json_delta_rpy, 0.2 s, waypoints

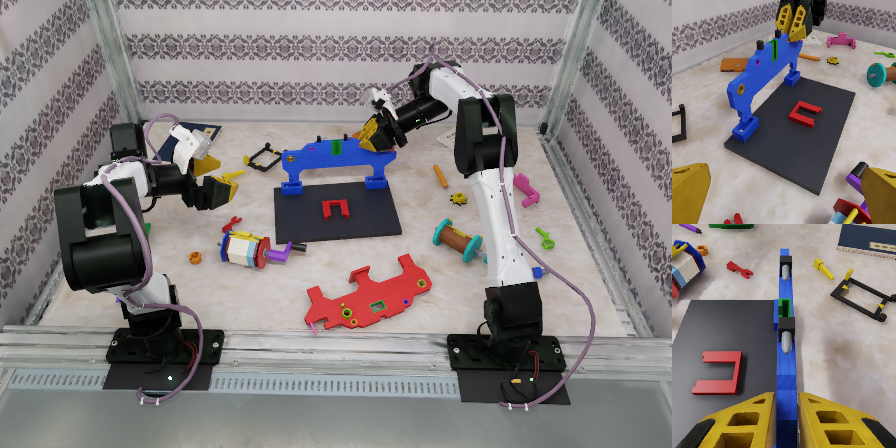R 454 -56 141, -11 86 -50, 99 13 0, 10. L 271 222 183, 53 -79 -31, -83 -56 2, 79. Camera -534 -14 820, 73 2 -69, 2 -100 0

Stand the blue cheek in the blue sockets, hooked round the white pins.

{"right": {"position": {"x": 0.0, "y": -0.2, "z": 2.9}, "rotation": {"roll": 0.1, "pitch": -0.1, "yaw": -0.1}, "grip": 0.00}, "left": {"position": {"x": -1.7, "y": 4.3, "z": 5.0}, "rotation": {"roll": 0.5, "pitch": -1.6, "yaw": -3.2}, "grip": 0.84}}
